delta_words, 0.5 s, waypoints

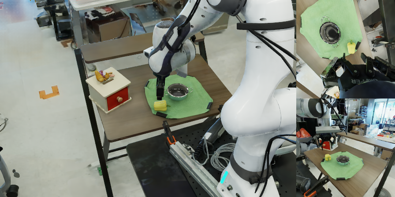R 52 944 1045, -3 100 2, -10 2 -100, 66. Camera 1044, 0 68 73, 100 0 0

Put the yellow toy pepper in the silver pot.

R right 2 down 5 near 4 tipnear 1 ccw 7 tipright 2 close 1
